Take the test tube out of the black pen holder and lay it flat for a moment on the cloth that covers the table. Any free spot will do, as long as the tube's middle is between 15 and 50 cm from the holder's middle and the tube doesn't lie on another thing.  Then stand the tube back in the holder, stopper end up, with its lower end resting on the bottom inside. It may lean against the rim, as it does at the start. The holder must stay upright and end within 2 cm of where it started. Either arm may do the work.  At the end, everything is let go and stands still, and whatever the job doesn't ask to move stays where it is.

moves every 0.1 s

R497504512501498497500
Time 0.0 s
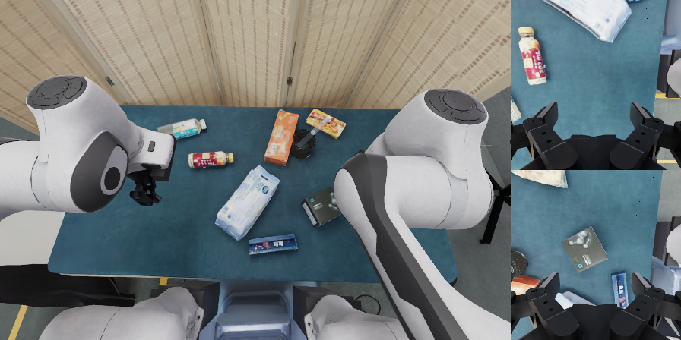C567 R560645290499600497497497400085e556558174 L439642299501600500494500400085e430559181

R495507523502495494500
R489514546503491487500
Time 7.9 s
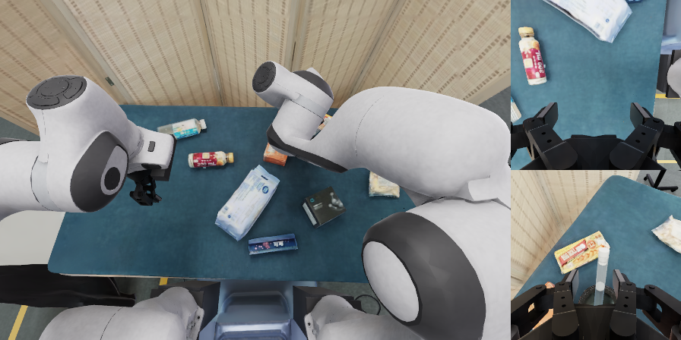C567 R548667365554579527545499411047e553561251 L439642299501600500494500400085e430559181

R483526484502502499540
R498519493502502499534
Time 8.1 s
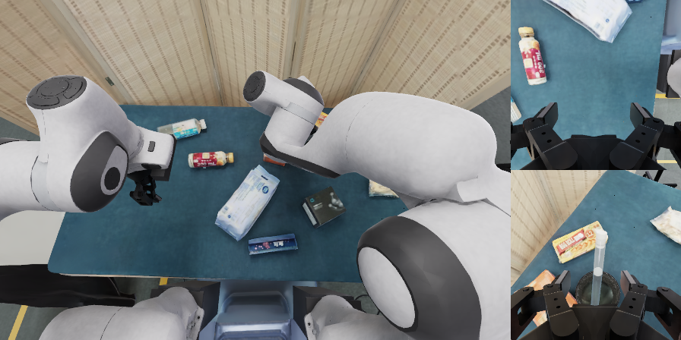C567 R545671362555580526545499411065e552561251 L439642299501600500494500400085e430559181

R505512500502502499525
R505506504503501499515
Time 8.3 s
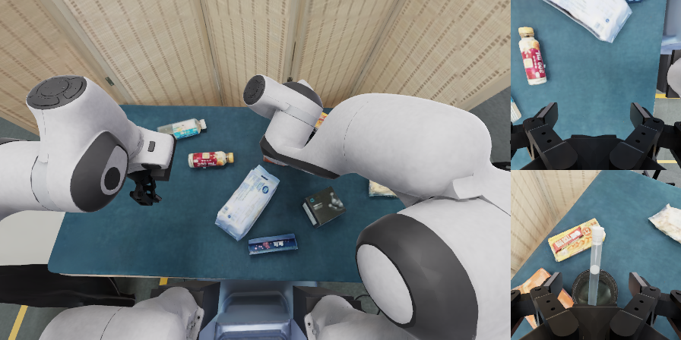C567 R545672361555580525544498410082e552562252 L439642299501600500494500400085e430559181

R503503505503501499506
R502502505503501500500
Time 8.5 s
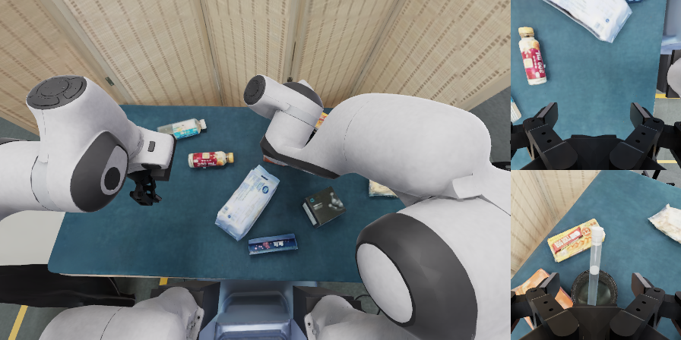C567 R545673361555579525544498410085e552562252 L439642299501600500494500400085e430559181

R502502505503501500500
R502502505
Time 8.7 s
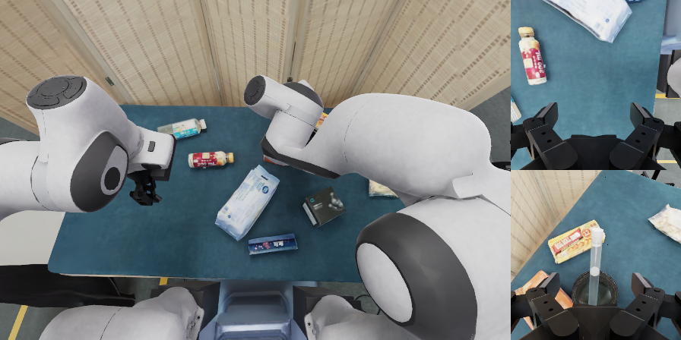C567 R546672362556579526543499410085e552562252 L439642299501600500494500400085e430559181

R501502504
R499502503
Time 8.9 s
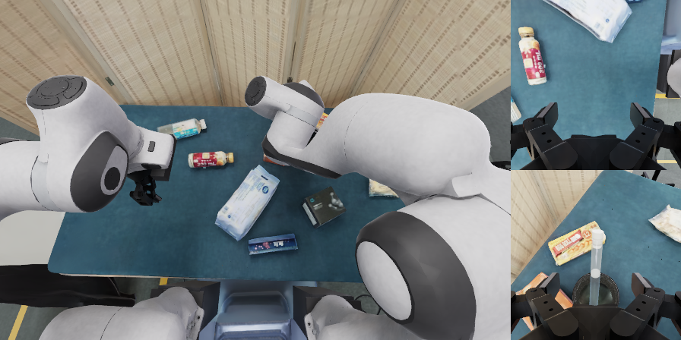C567 R546673362556579526543500410085e552562252 L439642299501600500494500400085e430559181

R498501502
R498500501
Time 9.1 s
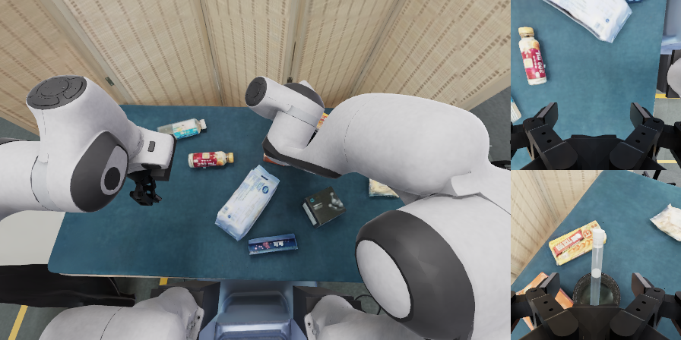C567 R546673362555579527543500410085e552562252 L439642299501600500494500400085e430559181

R498499501
hold
